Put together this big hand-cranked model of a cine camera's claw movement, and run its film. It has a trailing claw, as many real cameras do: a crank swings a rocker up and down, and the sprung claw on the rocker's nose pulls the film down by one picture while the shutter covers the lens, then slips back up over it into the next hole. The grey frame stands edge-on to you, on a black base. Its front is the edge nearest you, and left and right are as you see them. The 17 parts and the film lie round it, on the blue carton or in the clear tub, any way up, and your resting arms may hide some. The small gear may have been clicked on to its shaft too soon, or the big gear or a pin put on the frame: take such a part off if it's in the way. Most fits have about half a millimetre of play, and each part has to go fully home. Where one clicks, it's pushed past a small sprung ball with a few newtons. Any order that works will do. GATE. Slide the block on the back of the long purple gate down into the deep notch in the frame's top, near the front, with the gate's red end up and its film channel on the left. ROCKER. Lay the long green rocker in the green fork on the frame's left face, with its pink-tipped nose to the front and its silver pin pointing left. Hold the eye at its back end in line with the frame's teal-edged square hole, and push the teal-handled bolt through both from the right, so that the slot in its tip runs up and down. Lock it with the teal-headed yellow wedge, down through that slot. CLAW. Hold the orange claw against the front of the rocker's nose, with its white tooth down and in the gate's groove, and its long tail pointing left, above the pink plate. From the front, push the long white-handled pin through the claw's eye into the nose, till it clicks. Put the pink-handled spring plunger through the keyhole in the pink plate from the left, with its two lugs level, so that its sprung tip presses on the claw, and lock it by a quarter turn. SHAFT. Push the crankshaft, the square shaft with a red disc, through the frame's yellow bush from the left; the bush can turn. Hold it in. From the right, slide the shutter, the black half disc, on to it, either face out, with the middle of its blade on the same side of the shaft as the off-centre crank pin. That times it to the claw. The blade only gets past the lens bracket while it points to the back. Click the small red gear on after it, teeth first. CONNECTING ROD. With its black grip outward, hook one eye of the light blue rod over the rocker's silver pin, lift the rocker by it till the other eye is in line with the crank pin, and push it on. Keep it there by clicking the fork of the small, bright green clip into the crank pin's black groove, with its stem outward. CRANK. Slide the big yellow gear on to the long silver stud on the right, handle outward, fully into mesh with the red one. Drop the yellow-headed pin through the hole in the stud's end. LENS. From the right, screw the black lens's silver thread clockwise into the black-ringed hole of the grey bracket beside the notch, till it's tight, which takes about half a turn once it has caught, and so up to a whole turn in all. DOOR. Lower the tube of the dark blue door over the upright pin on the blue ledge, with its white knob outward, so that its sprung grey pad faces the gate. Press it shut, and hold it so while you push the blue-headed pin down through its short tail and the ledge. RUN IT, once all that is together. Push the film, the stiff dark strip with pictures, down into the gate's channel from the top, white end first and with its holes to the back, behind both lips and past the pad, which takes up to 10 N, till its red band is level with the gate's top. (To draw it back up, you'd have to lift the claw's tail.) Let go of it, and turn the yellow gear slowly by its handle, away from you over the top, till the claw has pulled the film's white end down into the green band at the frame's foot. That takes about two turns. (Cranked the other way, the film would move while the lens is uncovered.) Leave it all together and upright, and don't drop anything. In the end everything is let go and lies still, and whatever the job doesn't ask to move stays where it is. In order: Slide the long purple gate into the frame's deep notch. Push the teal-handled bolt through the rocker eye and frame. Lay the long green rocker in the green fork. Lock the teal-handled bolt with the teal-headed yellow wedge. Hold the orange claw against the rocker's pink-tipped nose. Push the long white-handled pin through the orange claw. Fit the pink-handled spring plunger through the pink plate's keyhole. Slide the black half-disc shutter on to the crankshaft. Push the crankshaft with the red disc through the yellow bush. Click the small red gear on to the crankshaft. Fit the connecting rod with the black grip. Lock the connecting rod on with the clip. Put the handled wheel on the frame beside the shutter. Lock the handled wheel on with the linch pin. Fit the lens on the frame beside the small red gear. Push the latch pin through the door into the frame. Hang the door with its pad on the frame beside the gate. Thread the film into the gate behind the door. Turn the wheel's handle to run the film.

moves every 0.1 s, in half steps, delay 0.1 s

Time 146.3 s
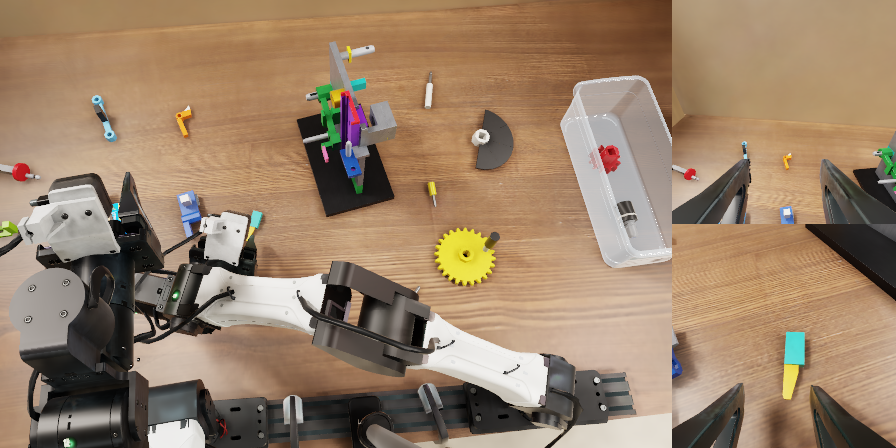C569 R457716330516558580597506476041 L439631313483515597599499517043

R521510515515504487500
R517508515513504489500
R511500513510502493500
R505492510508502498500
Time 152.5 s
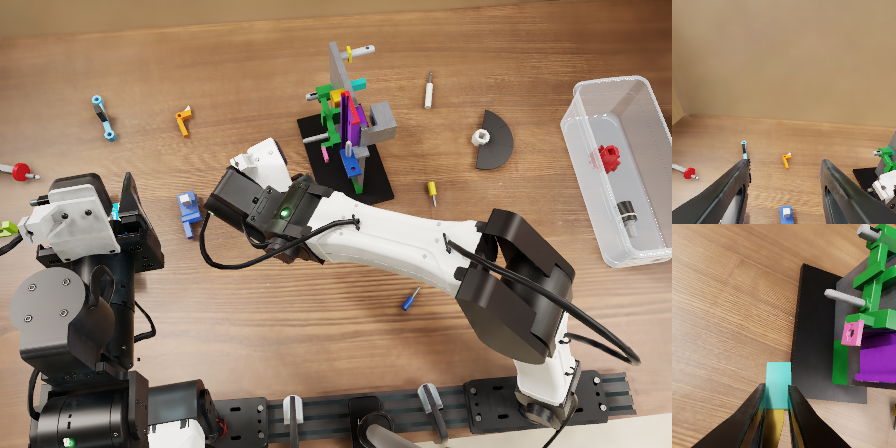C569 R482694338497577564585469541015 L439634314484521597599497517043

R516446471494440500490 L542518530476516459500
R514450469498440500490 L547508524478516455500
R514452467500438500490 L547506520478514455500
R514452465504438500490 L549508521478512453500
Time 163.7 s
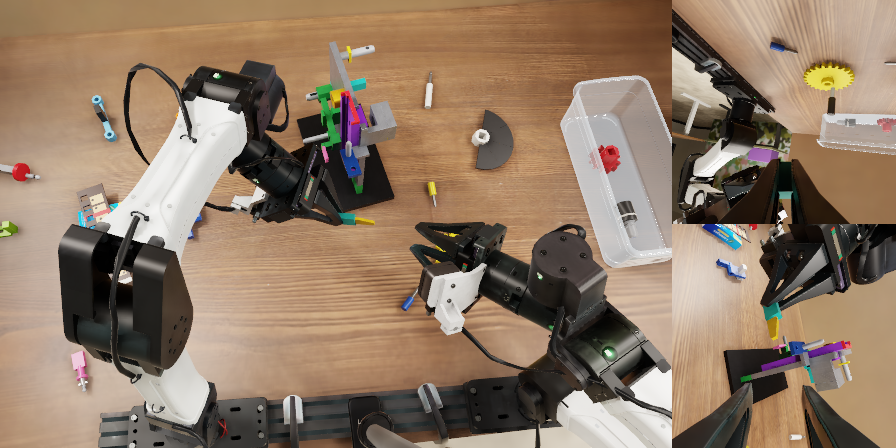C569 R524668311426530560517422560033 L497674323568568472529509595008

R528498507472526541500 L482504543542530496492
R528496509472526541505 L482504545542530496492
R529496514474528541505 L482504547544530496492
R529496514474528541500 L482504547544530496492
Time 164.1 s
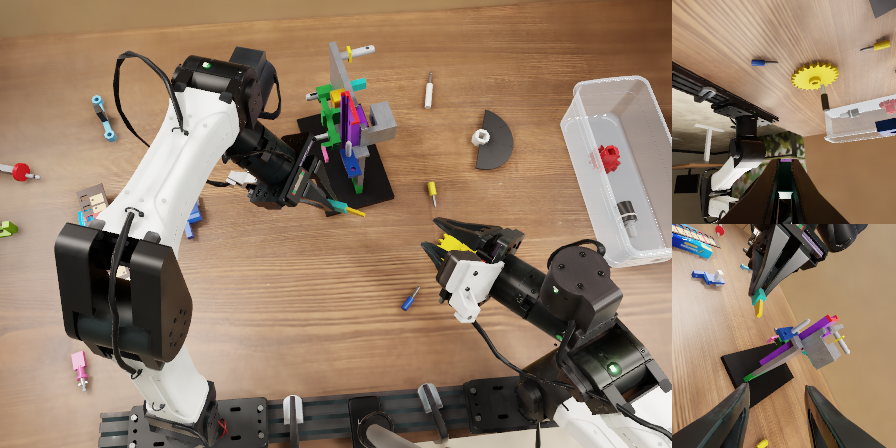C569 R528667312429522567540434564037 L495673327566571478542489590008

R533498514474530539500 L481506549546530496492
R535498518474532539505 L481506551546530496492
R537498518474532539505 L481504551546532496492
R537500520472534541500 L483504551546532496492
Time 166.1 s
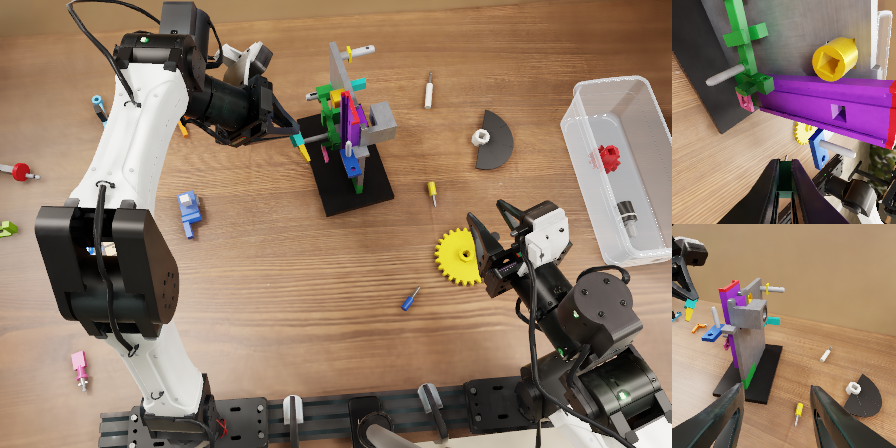C569 R544664318459516590591501542041 L483669355573568511569429487008

R502496500 L489492550549534491492
L490492548549534491492
L490490548549534489492
L504494546550534493492
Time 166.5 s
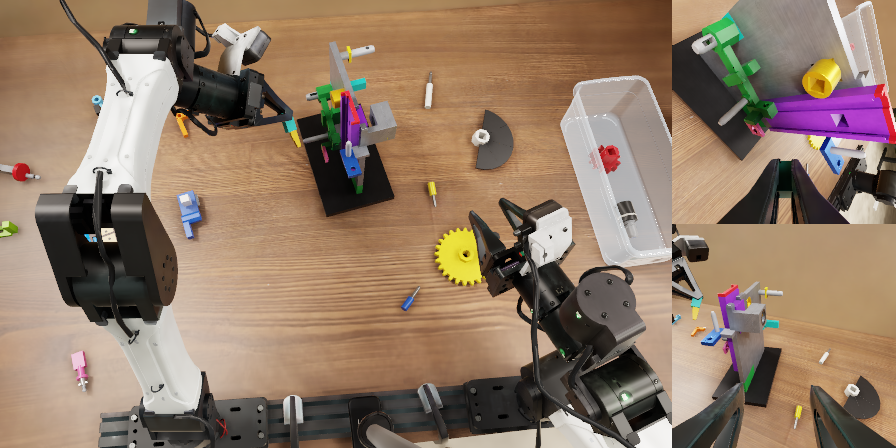C569 R545663318459516590591502541041 L480669361577563514562432461008

L516498545550534495492
L522502545550532497492
L522506545550530499492
L526508543548530501492
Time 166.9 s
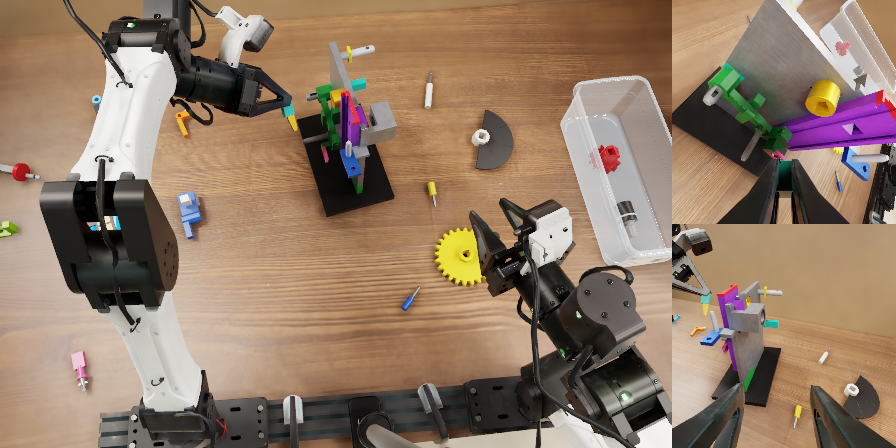C569 R545663318459516590591502541041 L481669367579559518556446437008

L528508542548530501492
L530508542548530503492
L528510542546530502492
L528510542546530502492
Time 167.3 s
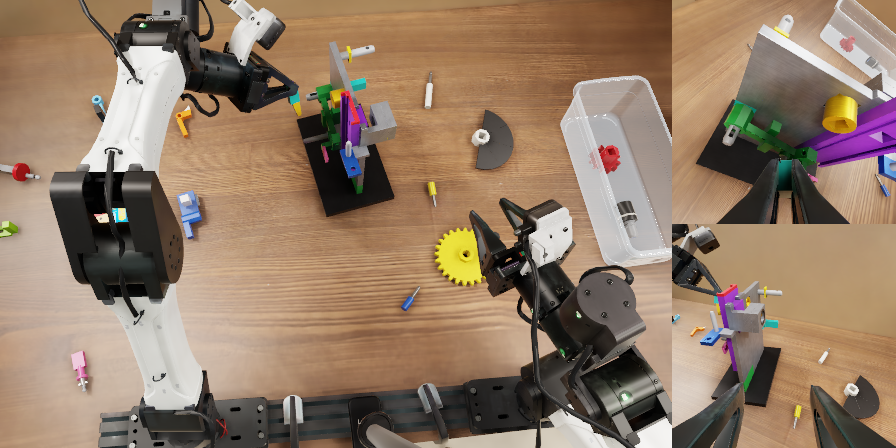C569 R545663318459516590591502541041 L483671372579557522548464420008

L528510544548530503492
L528510540546528500492
L526508535540526500492
L525508527534524500492
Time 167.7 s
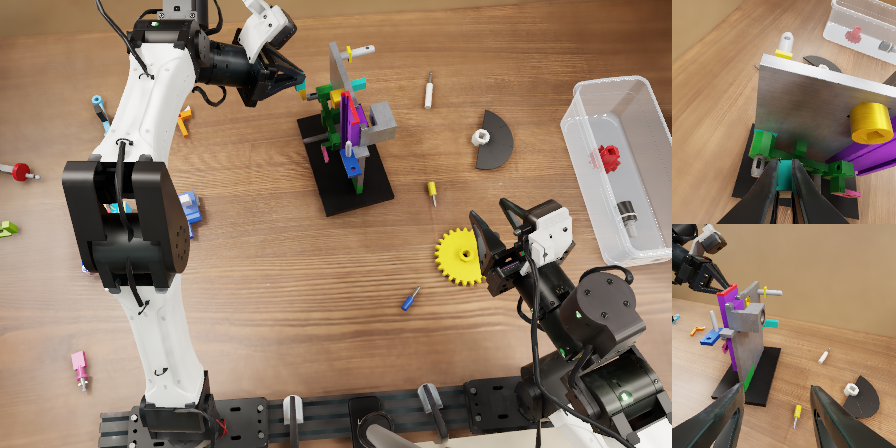C569 R545663318459516590591502541041 L486673378581554525538485409008

L521510523526520499492
L519512519518516499492
L517516517514512497492
L517518515514510497492
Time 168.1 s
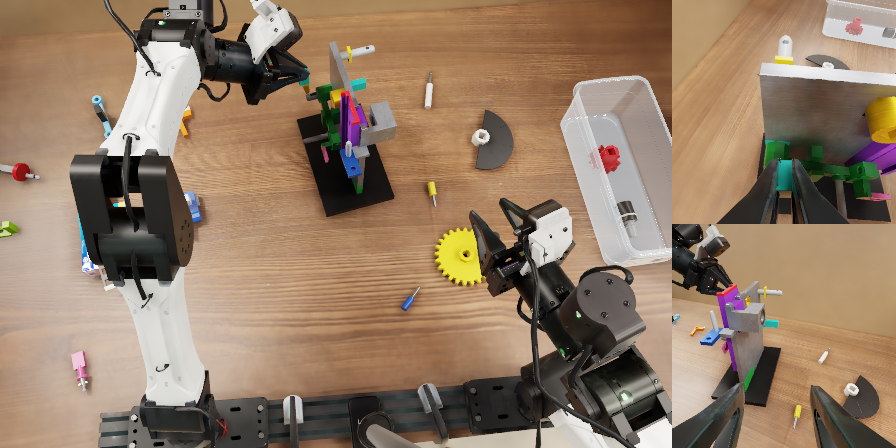C569 R545663318459516590591502541041 L487674380581552526532496405008

L517520511510510497492
L518524503502510496492
L516526499498508496492
L514524499496506496492
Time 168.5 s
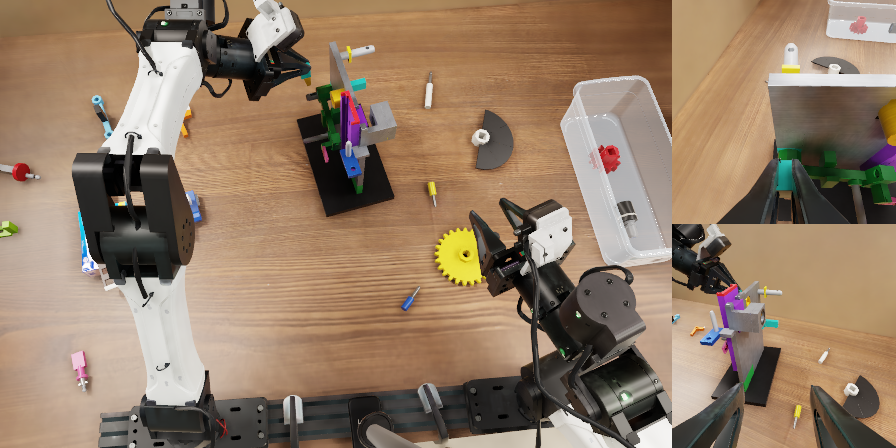C569 R545663318459516590591502541041 L487674382582551527530502405008

L514522499496506496492
L514522499496506496492
L514522499496506496492
L510518499496504498492
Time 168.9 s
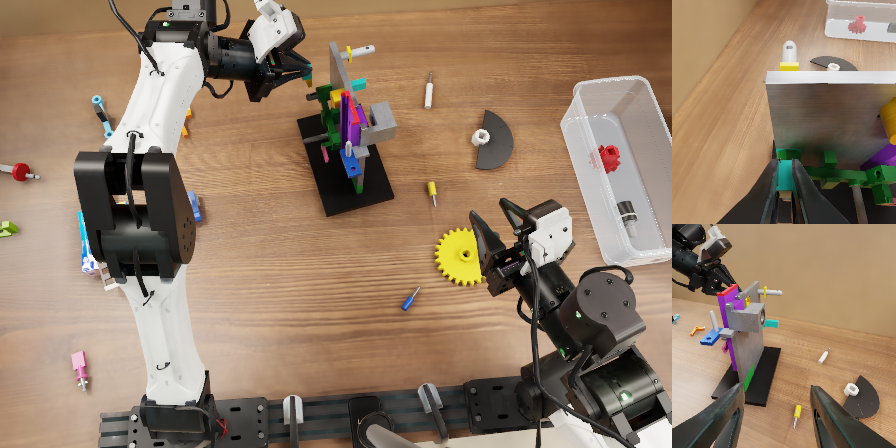C569 R545663318459516590591502541041 L488676382582551526529501404008

L506508500
hold
hold
hold
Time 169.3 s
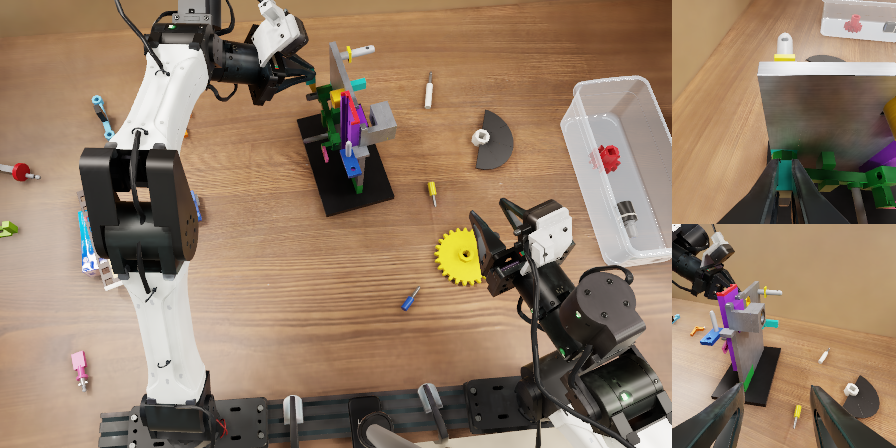C569 R545663318459516590591502541041 L489677382583550524528500404008

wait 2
L500496502
L502498502
L504500504
L502502502
hold
L498502504
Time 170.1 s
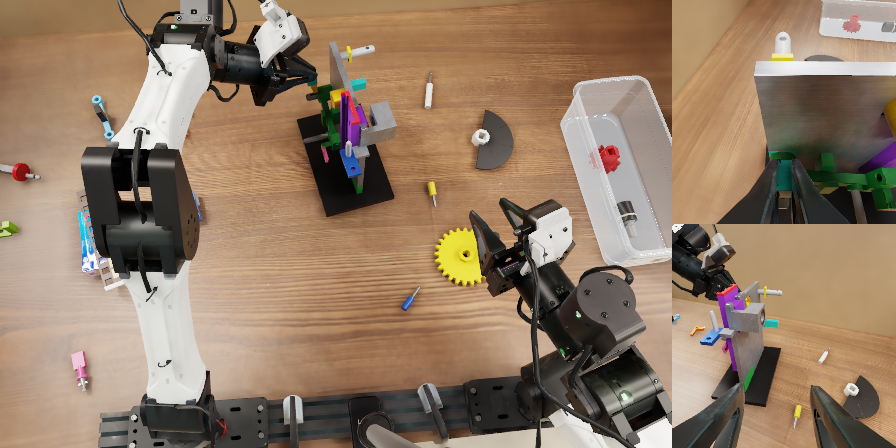C569 R545663318459516590591502541041 L489677381583550524528499404009

L498502504
L498504504
L500504504
L500504502
L498506502
L498506500
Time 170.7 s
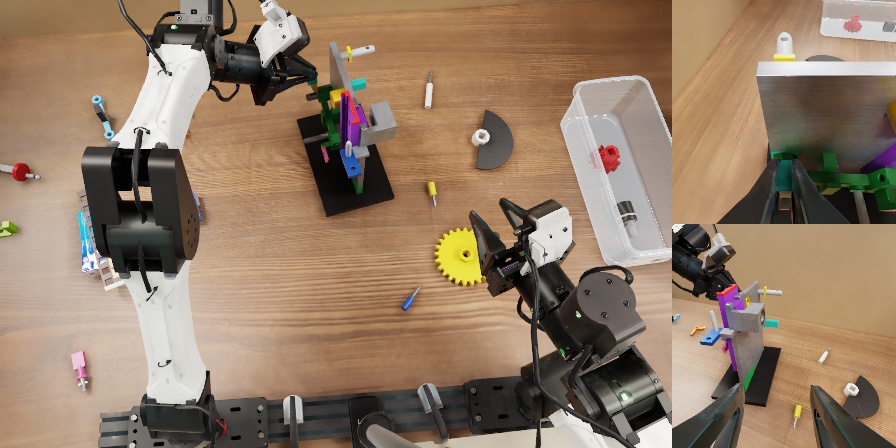C569 R545663318459516590591502541041 L489677382583550524528500404009

L498506500
L498506500
L498508500
L498508498
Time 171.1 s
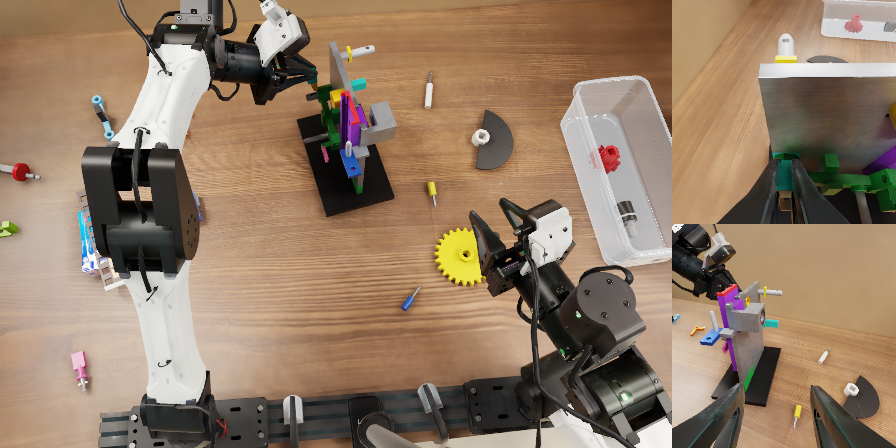C569 R545663318459516590591502541041 L489677382583550524528501404009

L498508498
L498508498
L498506498
L498506498
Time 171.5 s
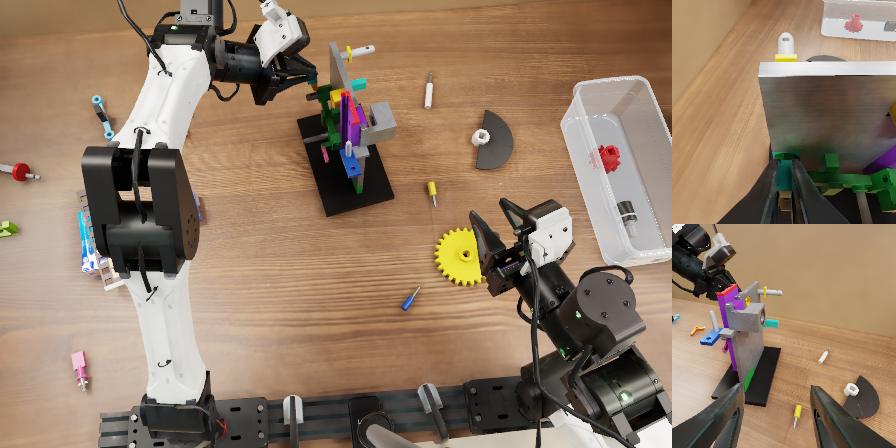C569 R545663318459516590591502541042 L489678382583550524528501404009

L498504498
L498504498
L500504498
L500504498
L500504498
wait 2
L502492502
L502492502
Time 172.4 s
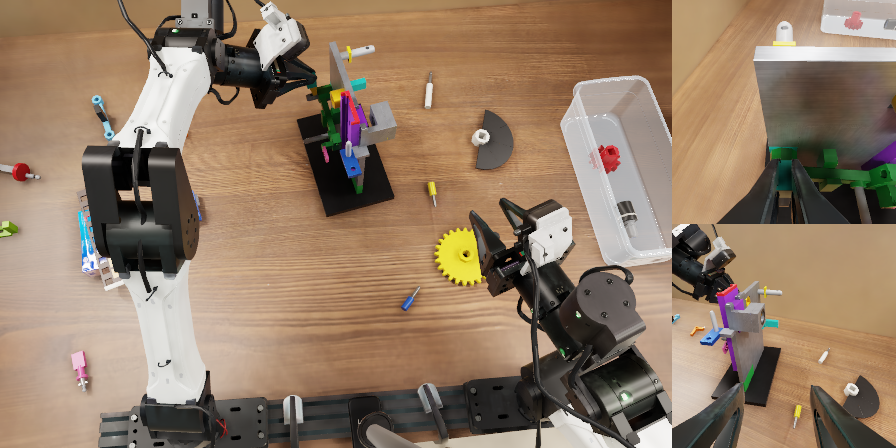C569 R545663318459516590591502541042 L489679382583551524528499404009

L502492502
L500492504
L500492504
L500492504
L500492504
L500492504
L500492504
L500492502
L500494502
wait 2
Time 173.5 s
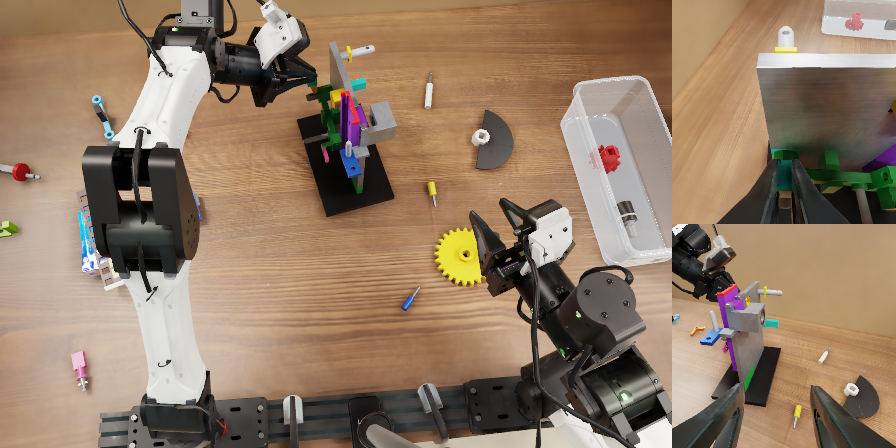C569 R545663318459516590591502541042 L489678382583550524528500404009

hold
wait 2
L500500500500500500508
hold
L500502500
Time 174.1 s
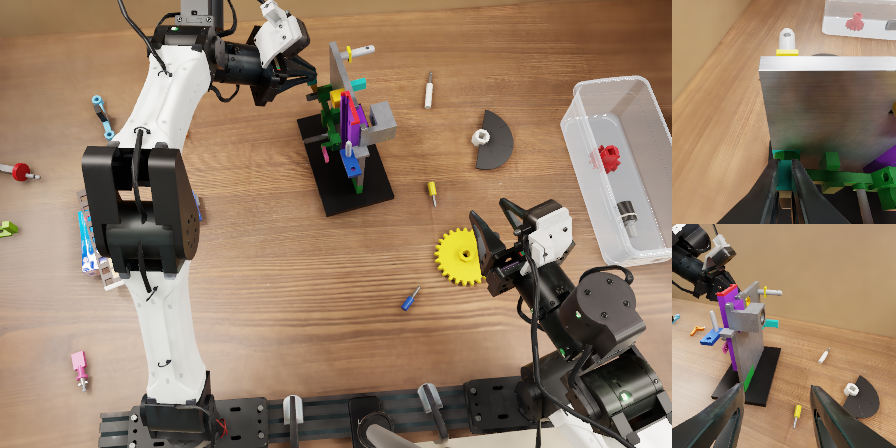C569 R545663318459516590591502541042 L489678382583550525528500404009

L500504500
L500504500
L500506500
L500506500
L500508500
L500510500
L500510500
L500510500
L500512500
L500512500
L500512500
L500512498
L500512498
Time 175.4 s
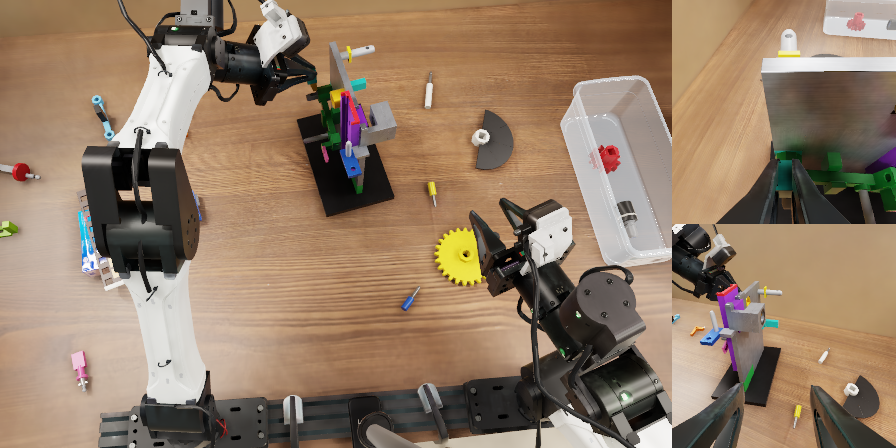C569 R545663318459516590591502541042 L489678383583550525528501404009

L500512498
L500510496
L500510496
L502508496
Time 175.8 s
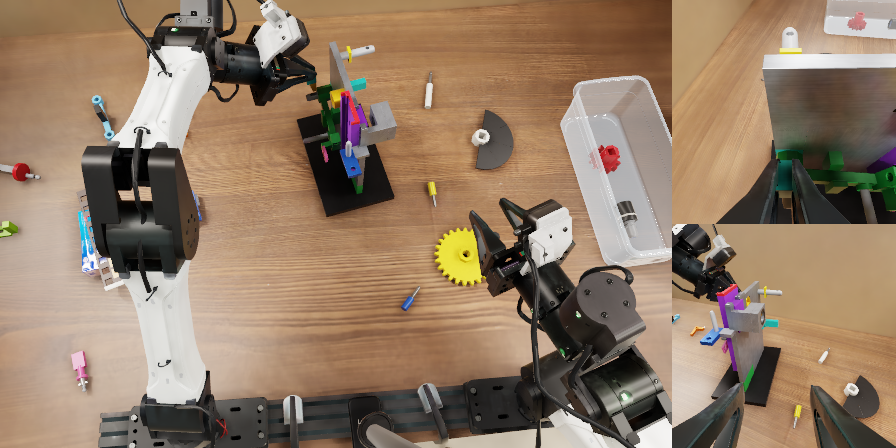C569 R545663318459516590591502541042 L489679382583551525528501404009

hold
hold
hold
L500494500500500500490
L500486502
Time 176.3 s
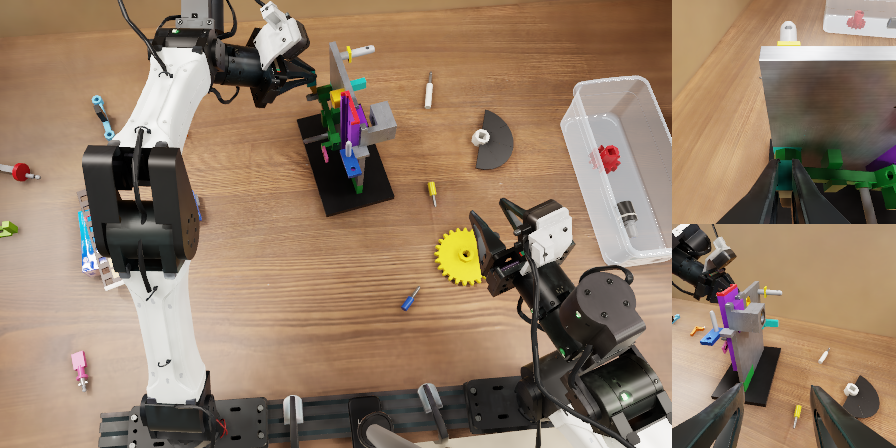C569 R545663318459516590591502541042 L489679382583550525528501404009

L502480500
L502474498
L502474500
L500476502
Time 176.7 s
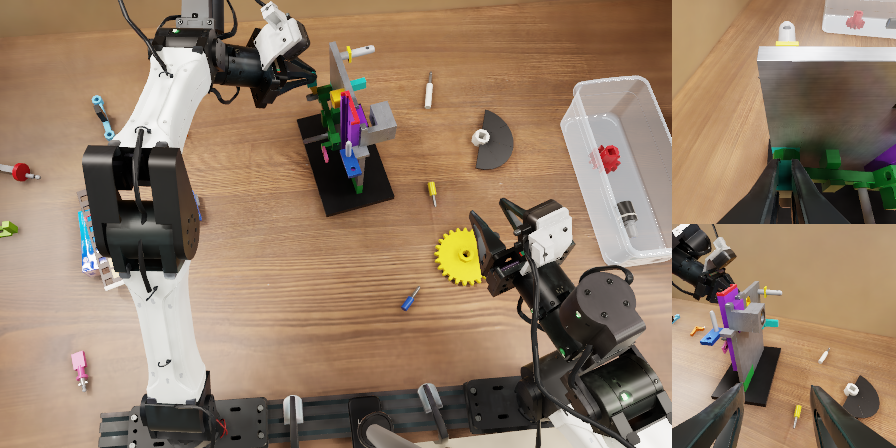C569 R545663318459516590591502541042 L489679382583551524528500404009

L500478502
L500480502
L500482502
L500484500
L500484500
L500486500
L500486500
L500488500
L500488500
L500488500
L500488500
L500488500
L500488500
L500488500
L500488500
L500488500
L500488500
L500488500
L500488500
L500490500
L500490502
L500490500
L500488502
L498488502
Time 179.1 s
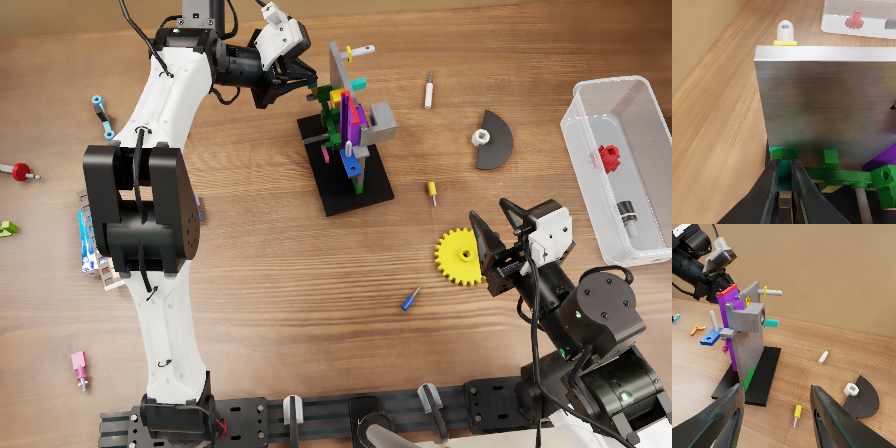C569 R545663318459516590591502541042 L489679382583551524528499404009

L498488502
L498490502
L500490502
L500494502
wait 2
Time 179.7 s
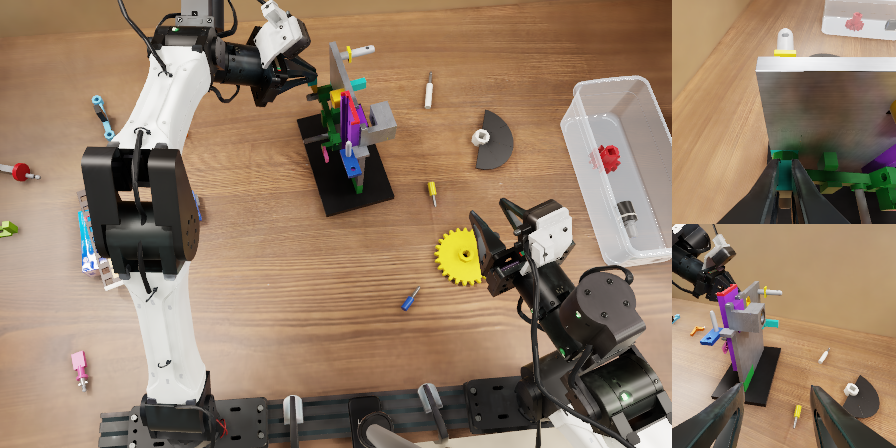C569 R545663318459516590591502541042 L489678382583551525528500404009

hold
L498500502
L498498502
hold
L498502500
L498506498
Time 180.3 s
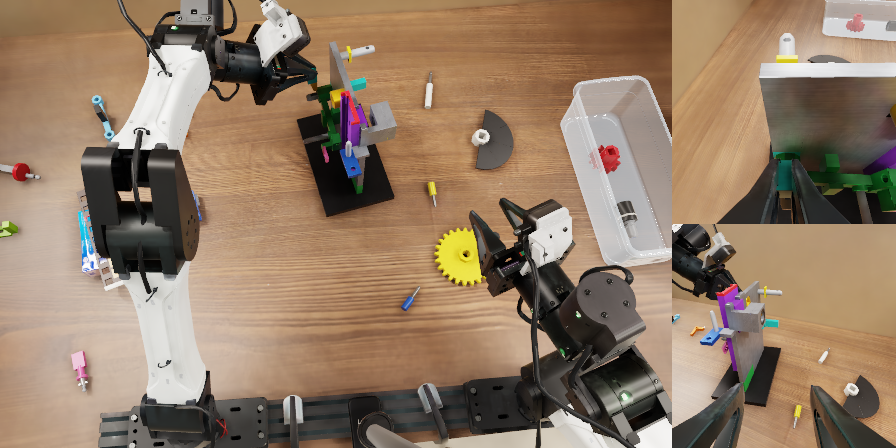C569 R545663318459516590591502541042 L489677382583550525528501404009

L498506498
L498506498
L498506498
L498506498
L498506498
L498506498
L498506498
L498506498
L498506498
L500506498
L500506498
L500506498
L500504498
L500504498
L500504498
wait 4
L496500502
L490500501
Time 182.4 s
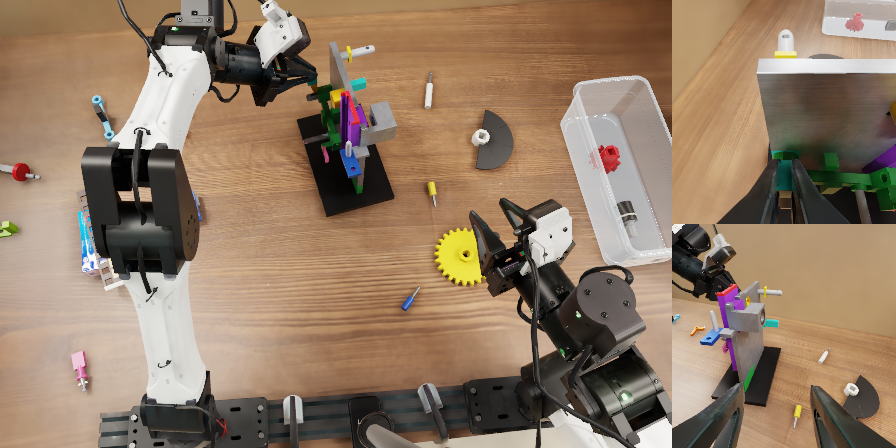C569 R545663318459516590591502541042 L489678382583551524528500404009

L494500504
L496498506
L496498506
L496500506
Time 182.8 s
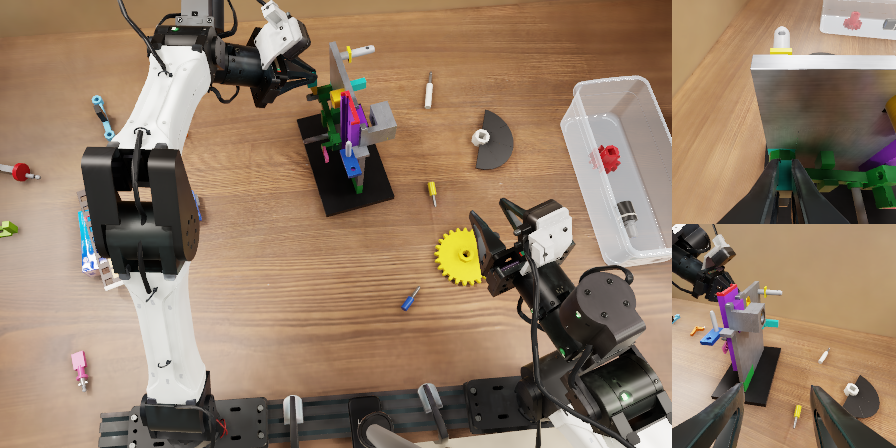C569 R545663318459516590591502541042 L489678381583551524528500404009

L496500506
L496500506
L496500506
L498500506
L500500504
L502500504
L500500504
L500500504
L500500504
L500500504
L500502504
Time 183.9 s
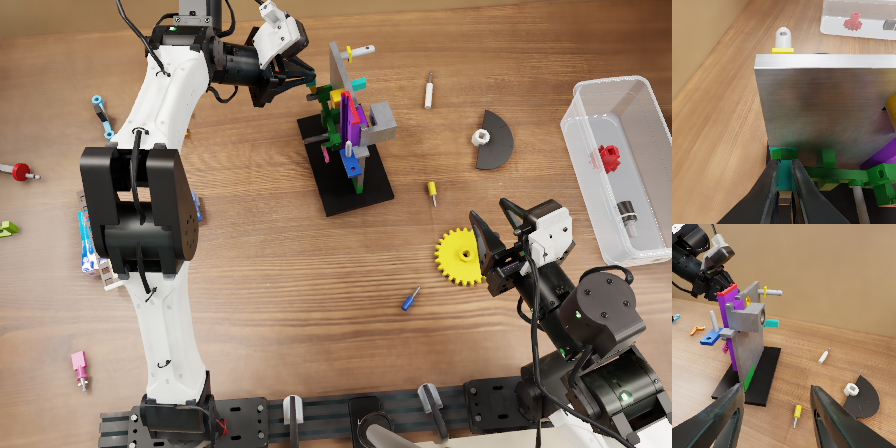C569 R545663318459516590591502541042 L489678382583551524528500404009

L500502504
L500504502
L500506502
L500504500
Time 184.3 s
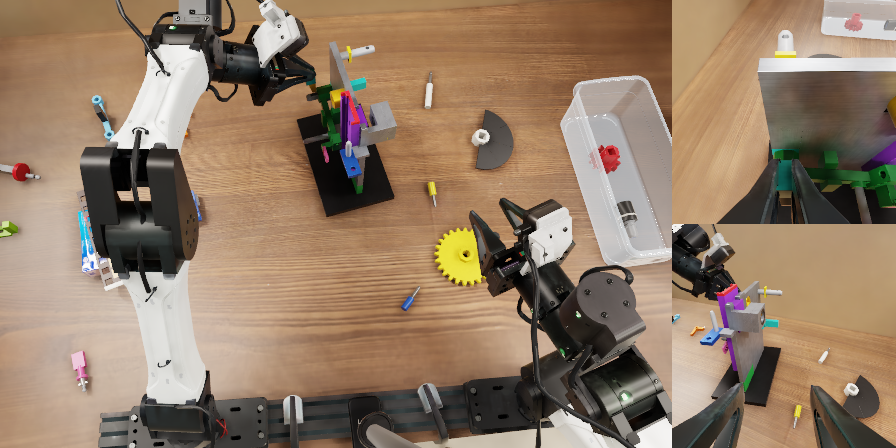C569 R545663318459516590591502541042 L489678382583550524528501404009

hold
hold
hold
L500502500500500500508
hold
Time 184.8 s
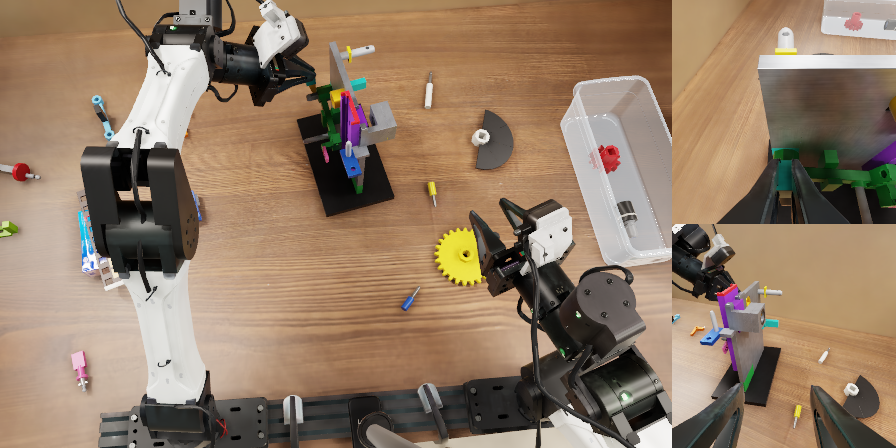C569 R545663318459516590591502541042 L489678382583551524528500404009

L502502500
L500504500
L500506500
L500508500
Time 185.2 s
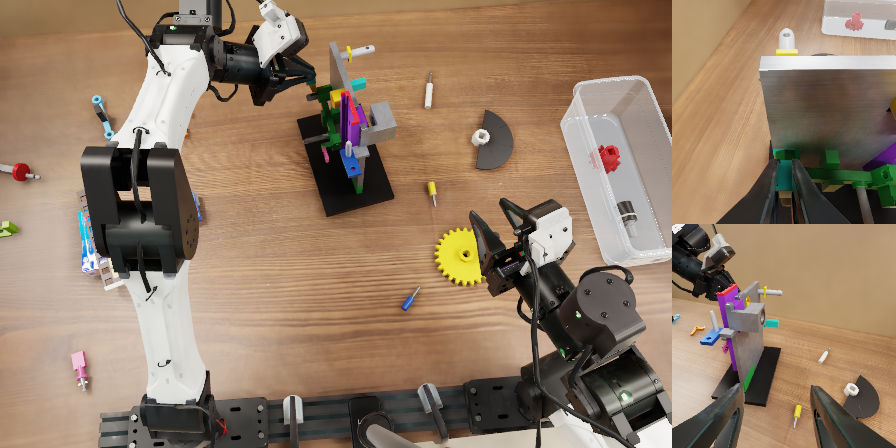C569 R545663318459516590591502541042 L489678382583550524528501404009

L500508498
L500510498
L500510498
L500512496
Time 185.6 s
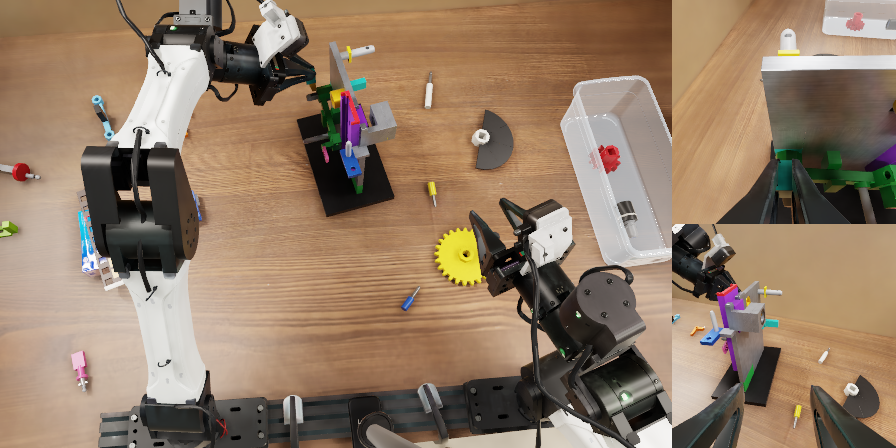C569 R545663318459516590591502541042 L489678382583550525528502404009

L500514496
L500516496
L500516494
L500518494
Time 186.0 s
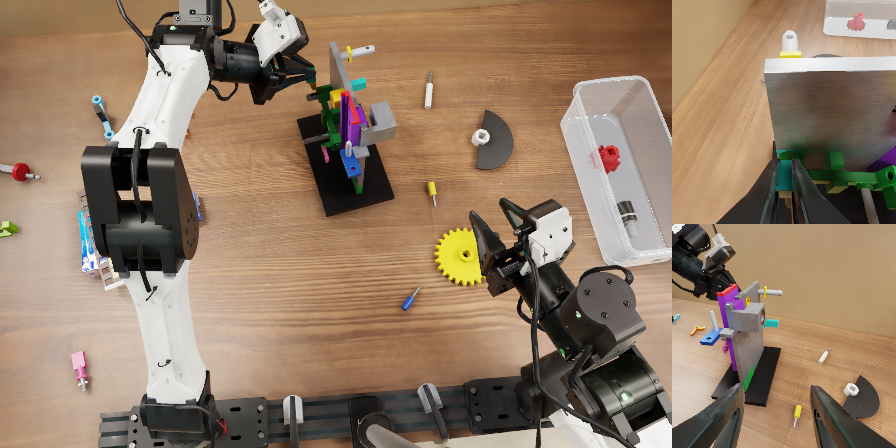C569 R545663318459516590591502541042 L489678383583550525528502404009

L500518494
L500520492
L500518492
L500512494
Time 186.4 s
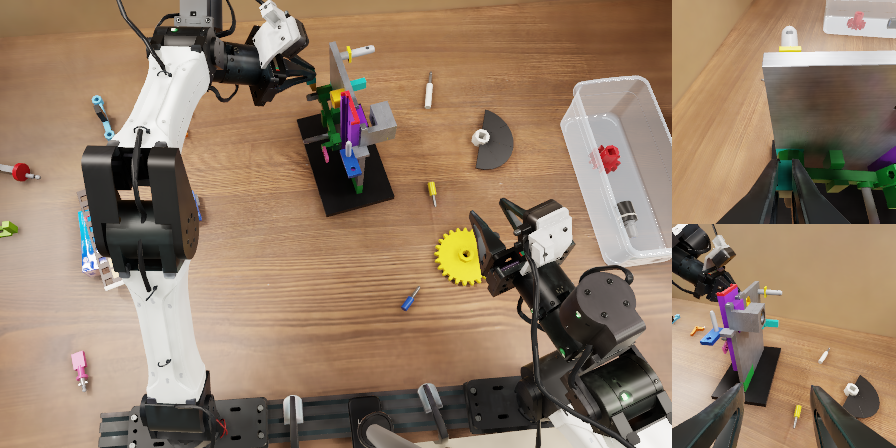C569 R545663318459516590591502541042 L489679382583550525528501404009

L500508496
L500506496
L500506498
L500506498
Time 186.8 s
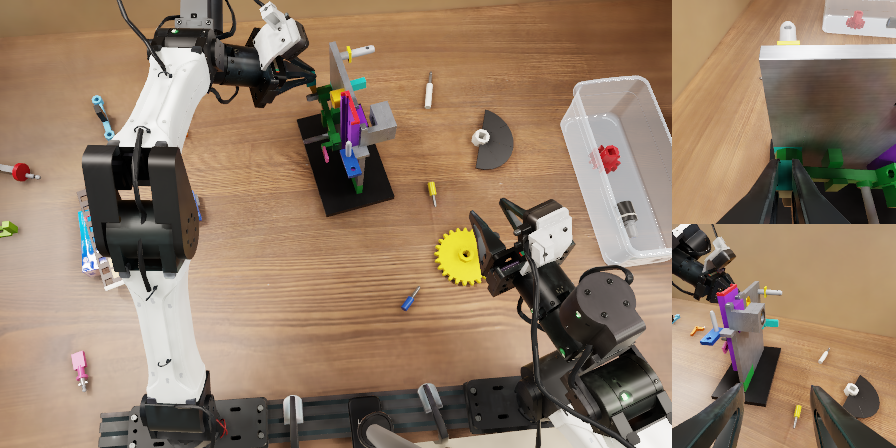C569 R545663318459516590591502541042 L489679382583550525528501404009

L500506498
L500506498
L500506498
L500506498
L500504498
L500504498
L500504500
L500504500
L500504500
L500504500
L500504500
L498504500
L498504500
L498504500
L498504500
hold
L498504500
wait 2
L498498502500498500490
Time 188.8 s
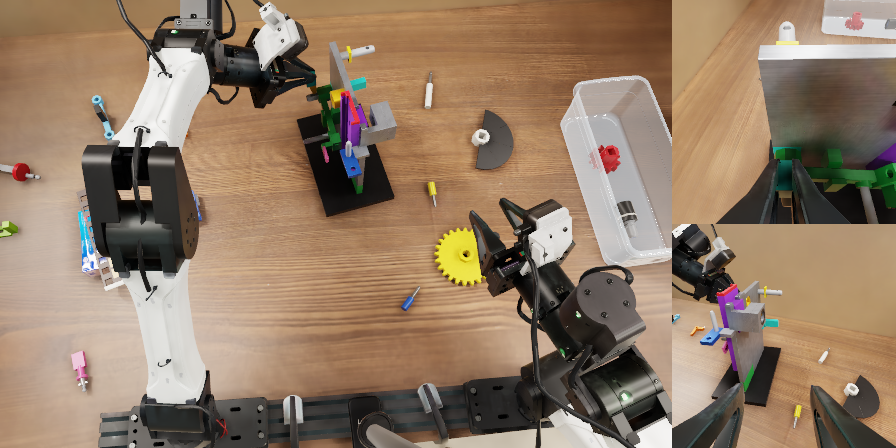C569 R545663318459516590591502541042 L489679382583550524527501404009

L498494502
L498494500
L498496500
L498490500
L498486500
L504482498500500500492
L508476496500502502492
L506478496
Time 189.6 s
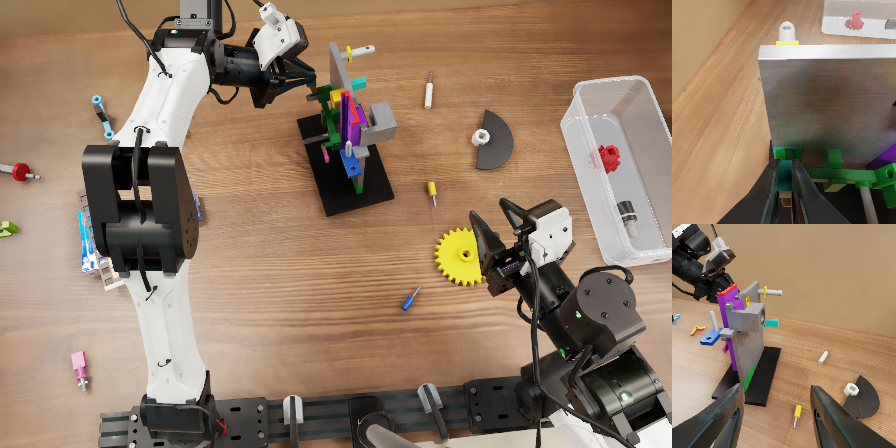C569 R545663318459516590591502541042 L489680382583551523528499404009

L504478504
L506474504506502498492
L506476504
L506478504
L506478504
L506478504
L506480504
L506480504
L506482504
